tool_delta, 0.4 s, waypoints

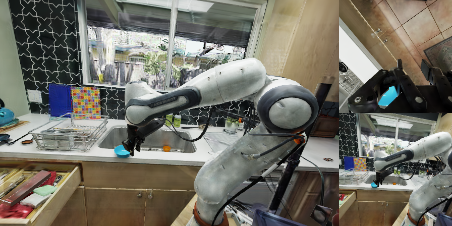R -131 396 600, -1 99 12, -53 9 -84, 40. Camera 539, 3 29 96, 99 -10 0

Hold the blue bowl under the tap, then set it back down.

R374502536522499451501
